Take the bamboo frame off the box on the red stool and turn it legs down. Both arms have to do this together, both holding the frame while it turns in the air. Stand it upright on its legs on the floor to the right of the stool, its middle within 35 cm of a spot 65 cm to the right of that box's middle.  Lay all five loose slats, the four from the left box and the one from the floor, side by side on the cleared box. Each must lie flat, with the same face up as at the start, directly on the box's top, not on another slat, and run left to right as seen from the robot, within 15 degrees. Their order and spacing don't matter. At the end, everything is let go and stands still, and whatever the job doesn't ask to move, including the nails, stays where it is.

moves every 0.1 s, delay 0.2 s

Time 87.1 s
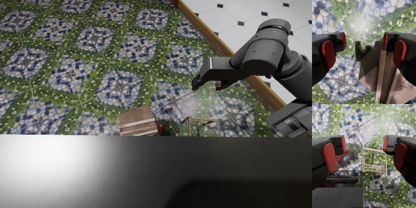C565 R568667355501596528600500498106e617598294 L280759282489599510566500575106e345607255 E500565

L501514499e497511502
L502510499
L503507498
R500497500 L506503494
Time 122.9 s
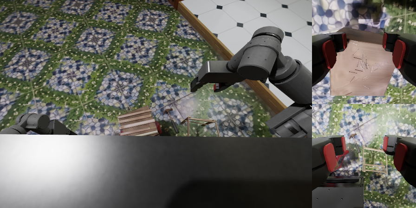C564 R568670354500596528600500498106e618598292 L365768294509599490525488404105e361620247 E500565

L500499500
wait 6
L503498501
L506497502
L510498500
L514499497
L513500491
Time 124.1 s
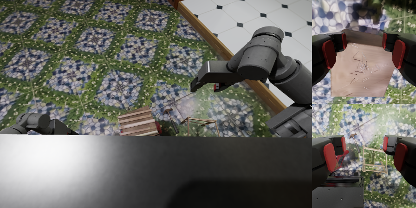C564 R568670354500596528600500498106e618598292 L368767295509599490526488404106e362621246 E500565

L510501486
L506501483
L504501483
L500501488
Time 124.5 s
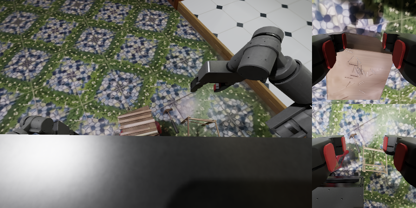C564 R568670354500596528600500498106e618598292 L373767290509599490525488404106e363622241 E500565

L498500494
L498500499
L499500500
hold
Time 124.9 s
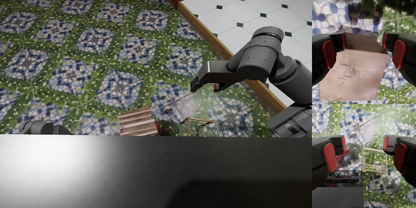C564 R568670354500596528600500498106e618598292 L373768286509599490525488404106e362622238 E500565

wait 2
L499499501
L498499501
L497499501
L496499501
L498500500
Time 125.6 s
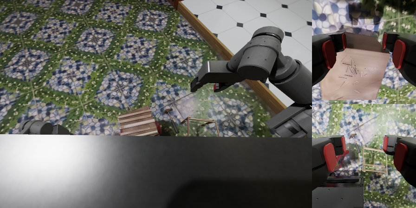C564 R568670354500596528600500498106e618598292 L372768286509599490525488404106e362622238 E500565

hold
hold
hold
hold
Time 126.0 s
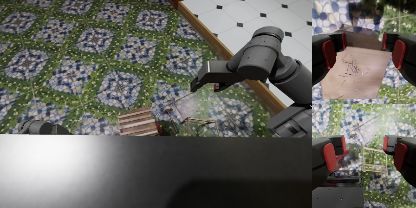C564 R568670354500596528600500498106e618598292 L371768286509599490525488404106e362621238 E500565

L499500500
L498500500
L497500499
L497500499
L498500499
L498500498
L496500498
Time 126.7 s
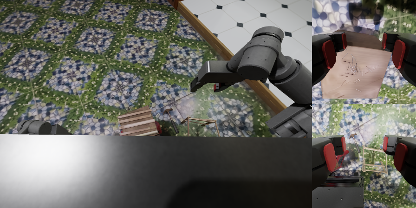C564 R568670354500596528600500498106e618598292 L370768286509599490525488404106e361621238 E500565

L496500499
L498500499
L498500499
L496500498
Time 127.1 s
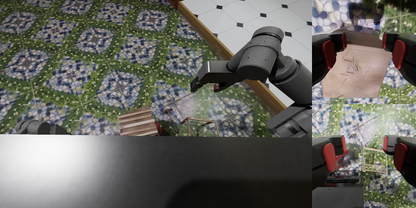C564 R568670354500596528600500498106e618598292 L369768287509599490525488404106e361621238 E500565

L496499498
L498499499
L498500499
L497500498
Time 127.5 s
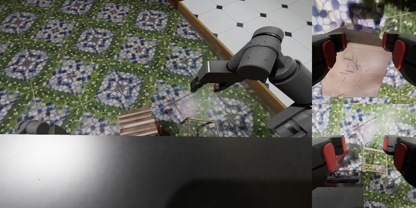C564 R568670354500596528600500498106e618598292 L368768286509599490525488404106e360621238 E500565

L496500498
L497500499
L498500499
L496500498
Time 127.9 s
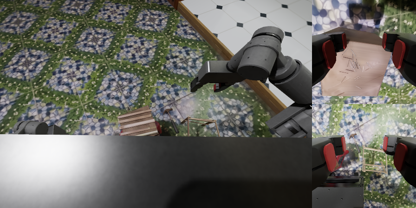C564 R568670354500596528600500498106e618598292 L367768286509599490525488404106e360620238 E500565

L496500498
L498500499
L498500499
L496499498
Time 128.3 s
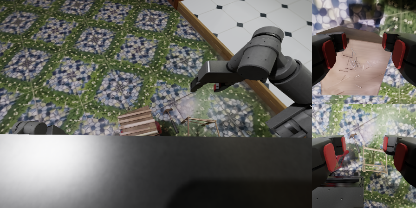C564 R568670354500596528600500498106e618598292 L365768285509599490525488404106e359620238 E500565

L496499498
L498500498
L498500499
L497500498
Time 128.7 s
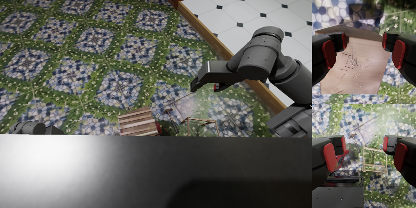C564 R568670354500596528600500498106e618598292 L364768285509599490525488404106e359620238 E500565

L496500498
L498500498
L498499498
L497499498
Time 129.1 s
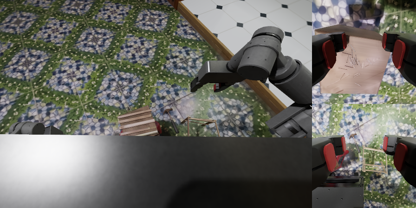C564 R568670354500596528600500498106e618598292 L363768284509599490525488404106e358619237 E500565

L496500498
L498500499
L498500498
L497500498
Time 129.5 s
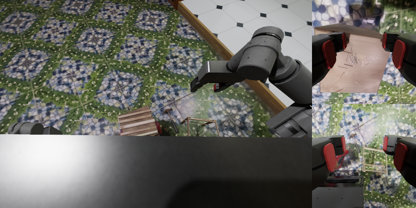C564 R568670354500596528600500498106e618598292 L362768284509599490525488404106e358619237 E500565

L496500498
L498500498
L498500498
L497500498
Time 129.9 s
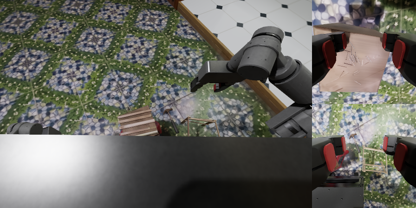C564 R568670354500596528600500498106e618598292 L361768283509599490525488404106e357619237 E500565

L496499498
L498499498
L498500498
L497500498
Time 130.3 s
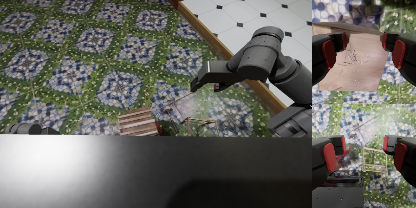C564 R568670354500596528600500498106e618598292 L360768282509599490525488404106e357618236 E500565

L496500498
L498500499
L498499499
L497499498
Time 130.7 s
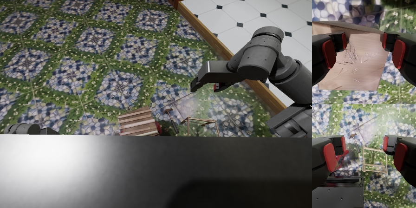C564 R568670354500596528600500498106e618598292 L359768282509599490525488404106e356618236 E500565

L497500498
L500500500
L502499501
L502497501
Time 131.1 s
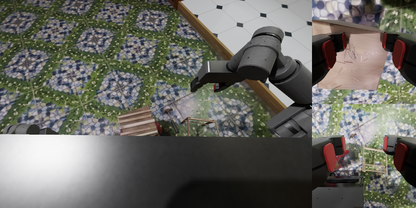C564 R568670354500596528600500498106e618598292 L358768281509599490525488404106e356618236 E500565

L502497500
L502497500
L502496500
L502496500
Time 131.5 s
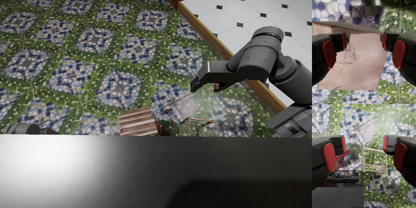C564 R568670354500596528600500498106e618598292 L360767282510599490525488404106e356618236 E500565

L501497500
L501497499
L501497500
L501496500
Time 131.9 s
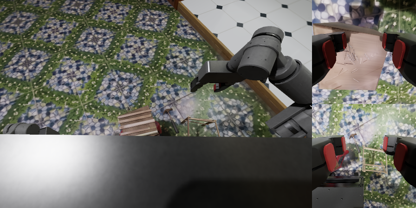C564 R568670354500596528600500498106e618598292 L360765282510599490525488404106e356618235 E500565

L501496500
L501496500
L502497500
L502497500
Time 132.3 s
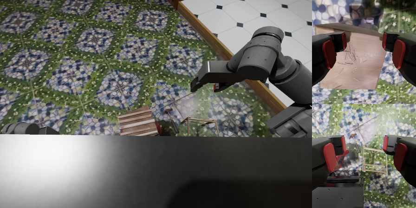C564 R568670354500596528600500498106e618598292 L361764282510599490525488404106e356618234 E500565

L501496500
L501496500
L501496500
L502496500
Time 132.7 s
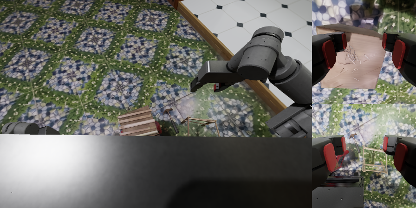C564 R568670354500596528600500498106e618598292 L362762283510599490525488404106e355617234 E500565

L501497500
hold
hold
hold
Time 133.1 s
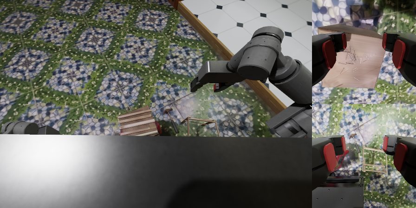C564 R568670354500596528600500498106e618598292 L362761283510599490525488404106e355617233 E500565

hold
L500500503500494500500
L501500507501486500500
L503500511501480500500
L504499514500477500500
L504500513500476499500
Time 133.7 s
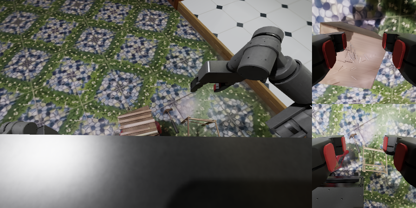C564 R568670354500596528600500498106e618598292 L362761285511599493542489410106e357618233 E500565

L503500514500476499500
L504500513500476500500
L504500514500476500500
L504500514500476500500
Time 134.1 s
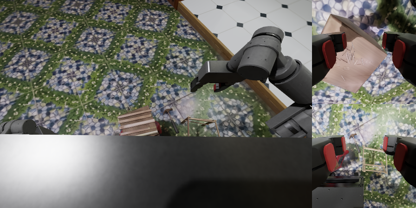C564 R568670354500596528600500498106e618598292 L363761290513599497571488430106e362621233 E500565

L504499515500476500500
L502500514500476500500
L500501515501476500500
L497502515500476500500
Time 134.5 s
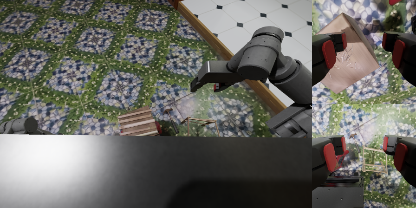C564 R568670354500596528600500498106e618598292 L364761296514599502591488460106e368624234 E500565

L494503515500476500500
L493503516500476500500
L493503515500476500500
L493503516501476500500
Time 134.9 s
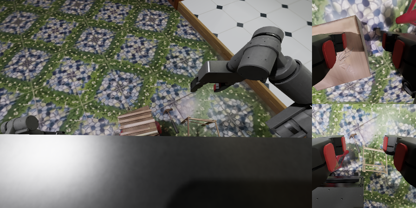C564 R568670354500596528600500498106e618598292 L362763301512599506599488494106e373626236 E500565

L493503516501476500500
L497506508500486500500
L500508502500496500500
L501507499
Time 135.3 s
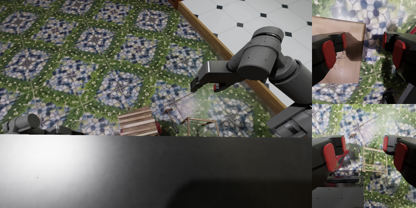C564 R568670354500596528600500498106e618598292 L360764307510599510596488524106e378627239 E500565

L501505498
L501502499
hold
hold
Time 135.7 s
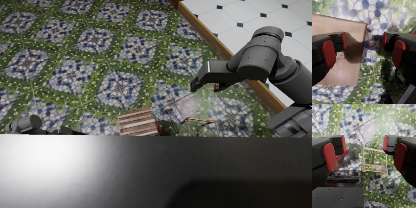C564 R568670354500596528600500498106e618598292 L360767306509599510596488524106e378627240 E500565

hold
L501501502
L501501503
L501501502
L500501501
hold
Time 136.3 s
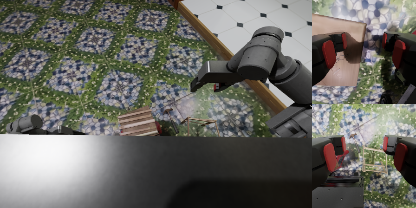C564 R568670354500596528600500498106e618598292 L360767307510599510596488524106e378627240 E500565

L500501500
hold
hold
hold
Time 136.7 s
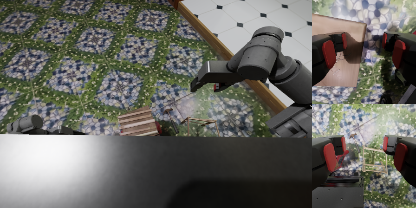C564 R568670354500596528600500498106e618598292 L360768307510599510596488525106e378627240 E500565

L500499500
L500498500
L501497500
hold
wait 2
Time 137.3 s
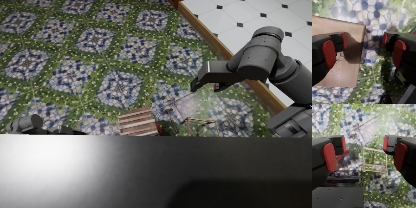C564 R568670354500596528600500498106e618598292 L360767307510599511596488524106e378627240 E500565

hold
L500501499
L500502499
L500501499
L500501499
hold
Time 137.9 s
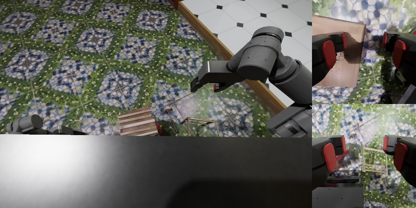C564 R568670354500596528600500498106e618598292 L360767307510599510596488524106e379627240 E500565

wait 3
L500499499
L500499497
L500500497
L501500497
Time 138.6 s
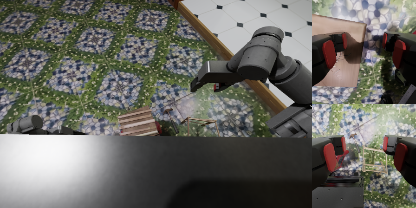C564 R568670354500596528600500498106e618598292 L360768306509599511596488524106e379627240 E500565

L501500496
L501500496
L501500496
L501499496
